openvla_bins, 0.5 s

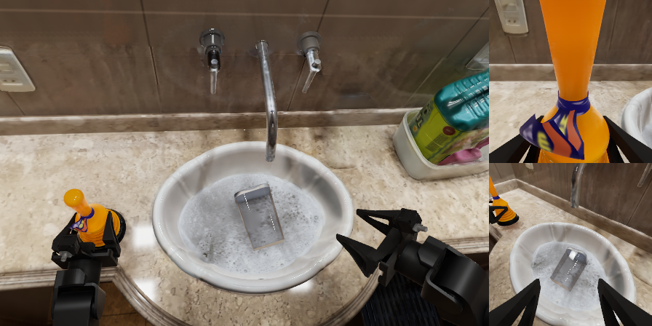R 189 111 604, -70 -37 61, 68 -62 40, 61. L -303 111 692, -8 -84 54, 99 -3 11, 61. Base. Camera 794, 10 -47 -88

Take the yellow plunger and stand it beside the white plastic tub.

128 128 128 128 128 128 157 124 125 122 131 126 127 116 128 128 128
